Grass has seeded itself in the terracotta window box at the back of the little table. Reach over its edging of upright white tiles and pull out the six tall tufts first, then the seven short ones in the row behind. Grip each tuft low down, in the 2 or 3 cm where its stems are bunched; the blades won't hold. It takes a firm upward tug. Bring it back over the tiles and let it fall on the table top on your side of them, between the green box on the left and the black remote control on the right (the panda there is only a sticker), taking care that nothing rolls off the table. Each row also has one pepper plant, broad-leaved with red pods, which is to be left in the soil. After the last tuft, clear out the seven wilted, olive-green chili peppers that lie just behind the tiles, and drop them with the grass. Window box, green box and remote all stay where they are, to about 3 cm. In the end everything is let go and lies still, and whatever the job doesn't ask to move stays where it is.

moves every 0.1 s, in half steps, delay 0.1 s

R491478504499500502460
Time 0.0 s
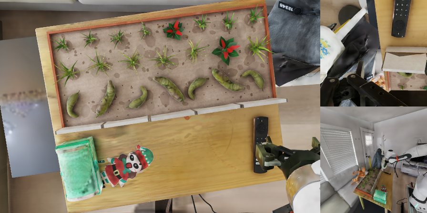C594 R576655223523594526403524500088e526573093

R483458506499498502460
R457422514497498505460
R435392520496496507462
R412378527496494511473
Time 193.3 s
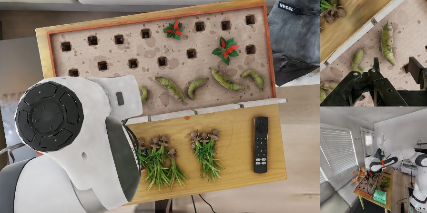C594 R475663244500600499415501553047e517579133

R503498495
R503498495
R503498495
R503498495
R503498495
R503500495
R502500497
R502502497
R502502497
R502502497
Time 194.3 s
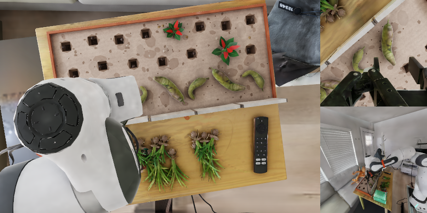C594 R475662244500600500415501553047e517579132

hold
hold
hold
hold
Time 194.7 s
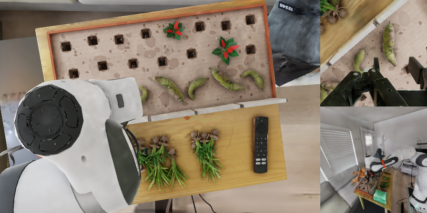C594 R475663243501600499415501553047e517579132

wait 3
R496524502
R496546502
R497572505
R496584507
R496582511
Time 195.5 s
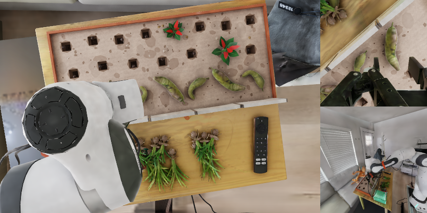C594 R476668242501600499415501553047e517579132

R495572513
R495560513
R494550515
R494538515
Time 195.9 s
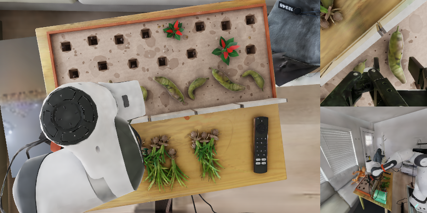C594 R476678242500600498415501553047e517580134

R494532515
R494528515
R494528515
R494530515
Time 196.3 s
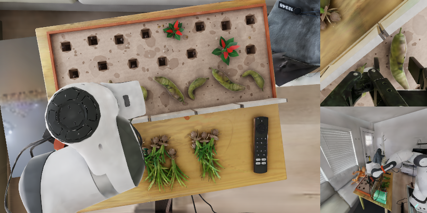C594 R476682242500600498415501553047e517580135

R494530515
R494528515
R493522517
R493516517
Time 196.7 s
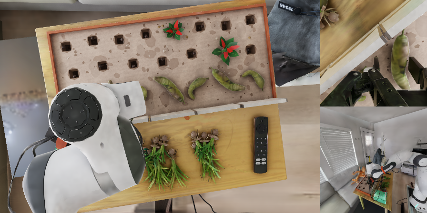C594 R476684242500600498415501553047e517581135

R493512517
R493510517
R493510517
R495510513
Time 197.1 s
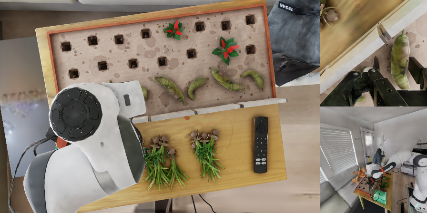C594 R476685242500600499415501552047e517581136

R494506510
R496502507
R498498508
R499496506
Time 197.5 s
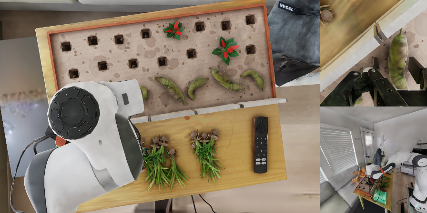C594 R475687243500600500415501553047e517582137

R501496503
hold
hold
hold
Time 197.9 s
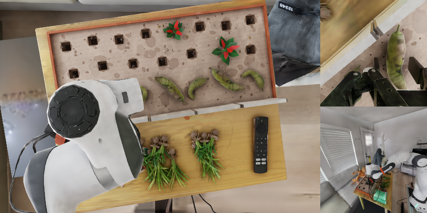C594 R475686244500600500415500553047e517582137

hold
hold
hold
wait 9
R498498499502500501460
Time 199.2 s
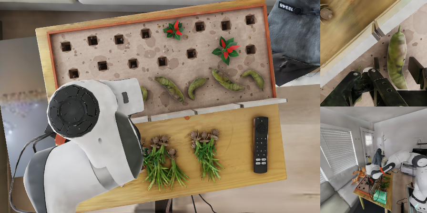C594 R475686244500600500415501553047e517582137

R498498499502500501460
R498498499502500501460
R498498499502500501466
R500498500502500501476
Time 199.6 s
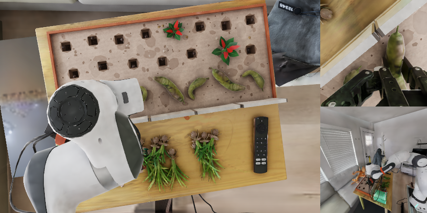C594 R475686244500600500415501553020e517582137

R500498500502500501483
R500498500502500501483
R500498500502500501483
hold
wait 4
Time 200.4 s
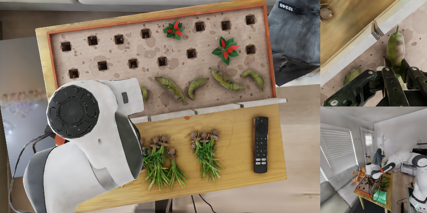C594 R475686244500600500415500553017e517582137

hold
hold
hold
R500478500
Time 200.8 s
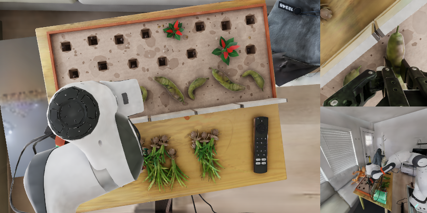C594 R475686244500600500415500553017e517581137

R500456500
R502414497497498501490
R505380491
R513356478496492500490
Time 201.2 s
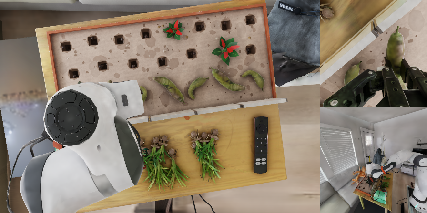C594 R475682244500600502415499553017e517581135

R519348467496490500490
R532380445496488500490
R541416429496488500490
R546448422494488499490
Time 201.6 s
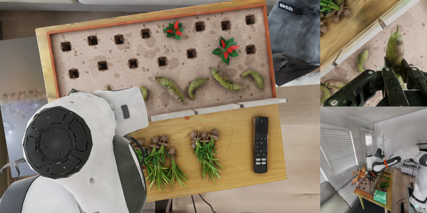C594 R478660240500600503414498550017e518577125

R553478413494488499490
R556494405494488499490
R559502400494486499490
R559510400496486500490
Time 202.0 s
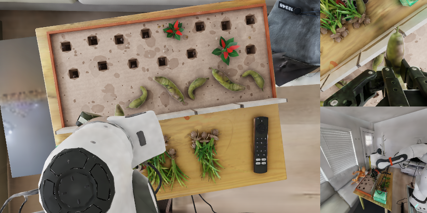C594 R484655229500600502411499546017e518574113

R556518401497486501490
R554524404497488501490
R548544419500488500490
R540560431502488501490
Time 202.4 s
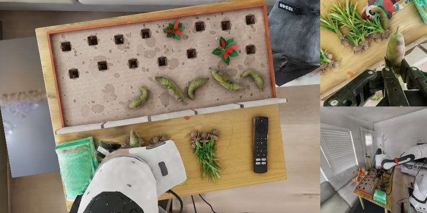C594 R492658216501600500409501541017e519573100

R534572441502488501490
R526580455501488503490
R518578469501490503490
R511570481502490501490
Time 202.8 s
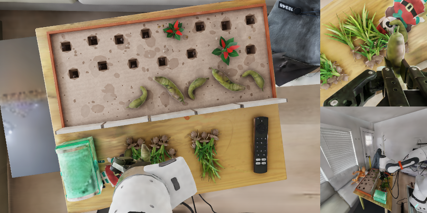C594 R497669207501600500407501537017e520573092

R507558488502492501490
R503540495502492501490
R498530499501492503490
R496524502499494502490
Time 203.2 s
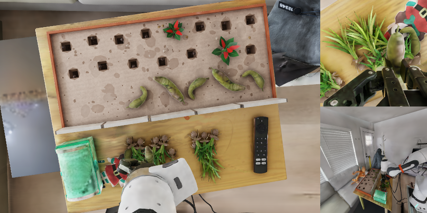C594 R499678204501600500406501535017e520573092

R495520504
R494520506
R492520509499494502490
R492522509499494502490
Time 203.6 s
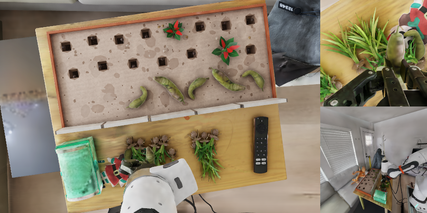C594 R500681203501600500406501535017e520573092

R491522511499494502490
R491520511499494502490
R490514513
R490508513
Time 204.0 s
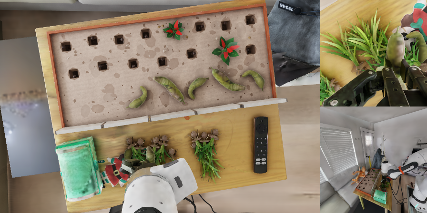C594 R500684203501600501406500534017e520573092

R490504513
R490504513
R490504513
R491502511
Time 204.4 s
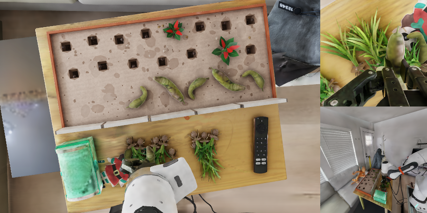C594 R500684203501600501406500533017e520573093

R492500509
R495498509
R496496507
R498498503
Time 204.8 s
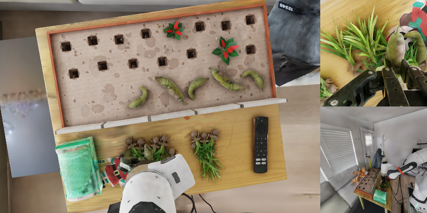C594 R499685204500600501405500532017e520573095

R500498500
R502498497
R503498495
R503498495
R501498494
R501498494
R501498494
R501498494
R501498494
R500498496
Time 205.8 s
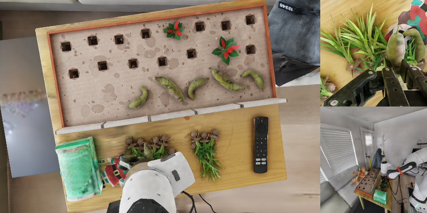C594 R499685205500600500405500532017e520573095

R502498497
hold
hold
R501498498500500500518
R501498498500500500518
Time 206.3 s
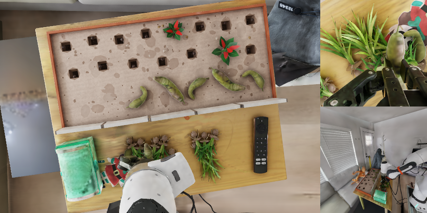C594 R499685205500600500405500532017e520573095

R500500500500500500518
R500500500500500500510
hold
hold
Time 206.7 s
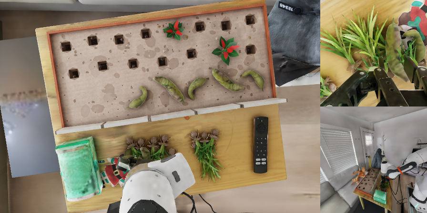C594 R499684205500600500405500532035e520573095

hold
hold
hold
hold
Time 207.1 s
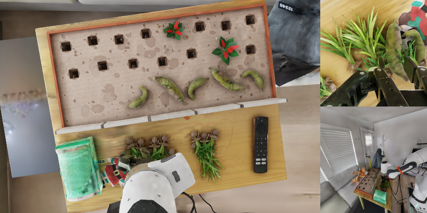C594 R499684205500600500405500532035e520573095

hold
R500482500
R501460503498504499500
R499424518497512498500
R496392535494518499500
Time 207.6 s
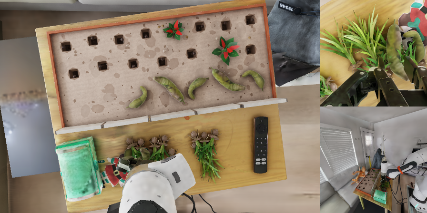C594 R499682204500600499405501532035e520573095

R493388568490528497500
R492398597487534495500
R492434616485536494500
R492470628483534493500
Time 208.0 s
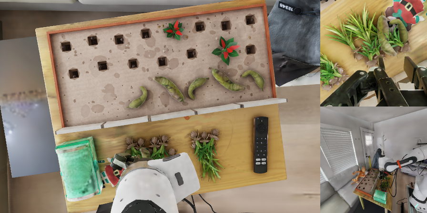C594 R498665210500600496409501542035e520573097

R495498627483530490500
R494512624484528491500
R493514614487524490500
R494510601489522491500
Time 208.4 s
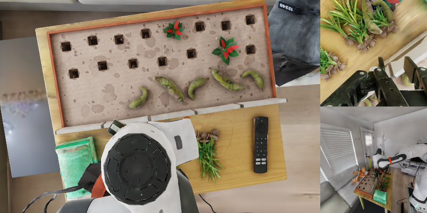C594 R496662224500599489416506553035e520574114

R496506586491518492500
R498504571493514491500
R499504562495512493500
R499504553497510494500
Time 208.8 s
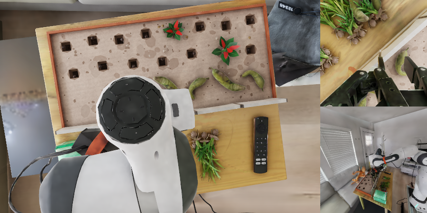C594 R495662234500599485419509558035e520577127

R500504547497510494500
R501504542498508492500
R502506540500508493500
R500506539500508493500
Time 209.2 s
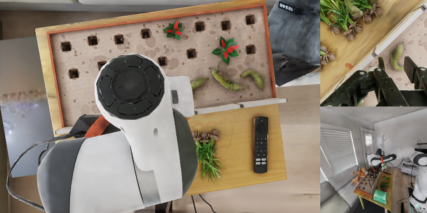C594 R495662238500599483421510560035e520579132

R500508539500508493500
R501508533500508493500
R500508528500506493500
R501508522500506493500
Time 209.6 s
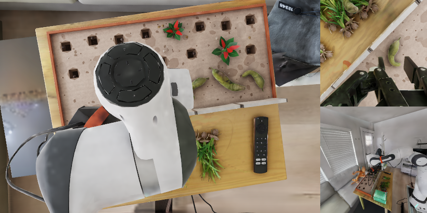C594 R495662241500599483422510561035e520580135

R501508519500504493500
R502508517500504493500
R502508517500504493500
R501508514500504496500
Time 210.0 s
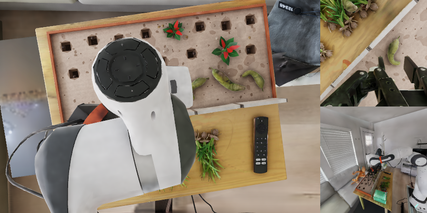C594 R495662242501599483422511562035e520581137

R500506512
R501504505
hold
hold
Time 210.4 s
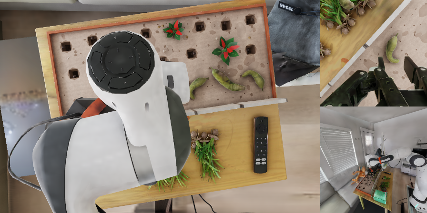C594 R495663244502599483423513563035e520582139

R502496497
R502496497
R502498497
R502498497
R502498497
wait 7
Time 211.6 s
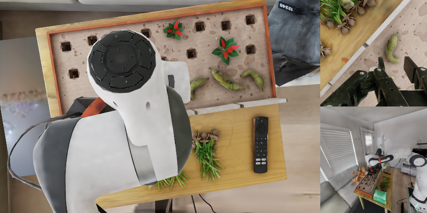C594 R495663244502599483424513563035e520582139

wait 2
R499504497
R501526498500496500500
R503546499499494502500
R503570502499490502500
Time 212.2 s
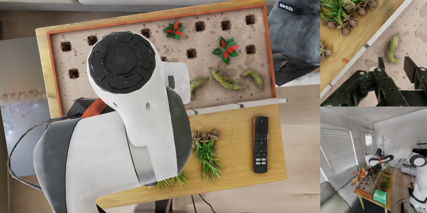C594 R495664243502598482423513563035e520582139

R501580510503490502500
R501578514503492502500
R499570518503494502500
R501560519504496500500
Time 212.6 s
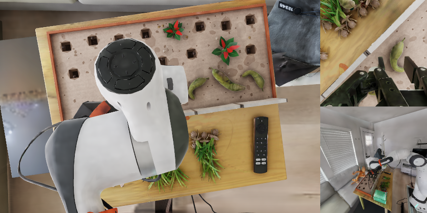C594 R495673241502598481421514560035e520582139

R500550521504496500500
R501540522506496501500
R500536521506496501500
R501532522506498501500
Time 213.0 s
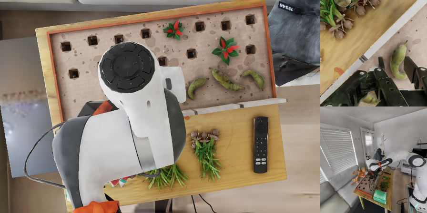C594 R495679241502598480421514560035e520583140

R501532522
R501532522
R500532521
R500530521
